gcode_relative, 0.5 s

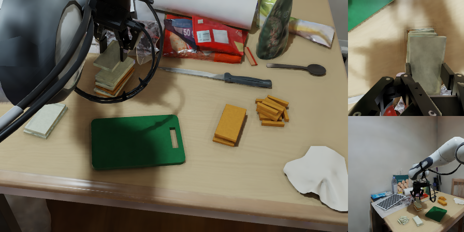R 752 -61 101, -1 0 -100, 34 94 0, 46. Camera 22 -199 743, 66 -1 -75, 7 -99 8

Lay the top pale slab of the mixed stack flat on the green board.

G91 G1 X-18.3 Y-8.2 Z-2.1 A0.0 B0.0 C0.0 S34.1
